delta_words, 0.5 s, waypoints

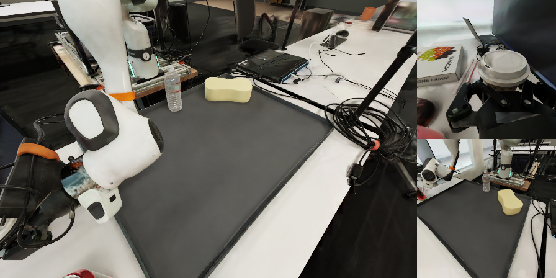R -388 355 88, -83 33 -44, -46 2 89, 77. Camera 469, 1 72 69, 100 -1 0

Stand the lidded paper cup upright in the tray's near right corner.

R up 4 away 8 tipaway 2 cw 1 open 1
